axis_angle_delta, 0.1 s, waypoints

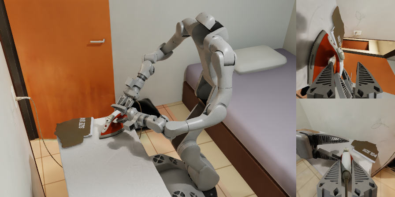R 535 -4 101, 72 44 -54, 53 -85 0, 43. L 566 32 124, 50 -83 -23, 21 -14 97, 95. Camera 892 1483 1237, -28 -78 -56, -94 34 0

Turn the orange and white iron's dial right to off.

right position: -0.1 0.0 0.0; rotation: 0.19 0.50 -0.85 0.6; gripper: 0.0
left position: 1.9 0.5 -0.3; rotation: 0.70 -0.62 0.34 1.0; gripper: 9.6
